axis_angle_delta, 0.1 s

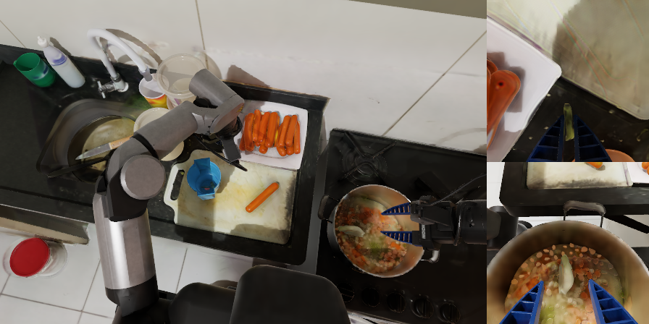R 311 -295 269, 0 64 -76, 100 0 0, 43. L 502 182 178, 6 5 -100, -58 81 1, 8. Camera 117 40 1026, 36 7 -93, 18 -98 0

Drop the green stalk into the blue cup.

right position: 0.0 0.0 0.0; gripper: 4.4
left position: -1.2 -0.2 5.7; rotation: -0.11 -0.04 0.99 14.1; gripper: 0.1
